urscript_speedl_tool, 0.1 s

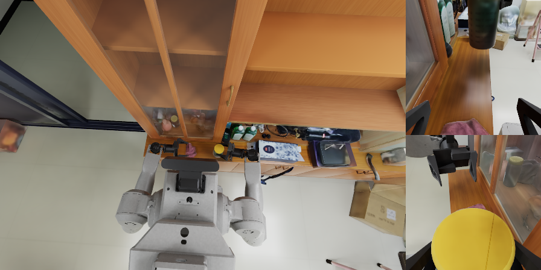R 110 1097 298, -92 31 25, 26 0 96, 68. L -105 1152 316, 97 26 2, 2 0 -100, 89. Camera 1274, 0 94 34, 100 0 0

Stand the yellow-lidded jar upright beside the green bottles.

speedl(in_tool([-0.046, 0.006, -0.278, -0.11, -0.03, 0.05]), a=5) # right
rq_move(178) # right
speedl(in_tool([-0.004, -0.005, -0.008, 0.01, -0.04, 0.00]), a=5) # left
rq_move(0) # left
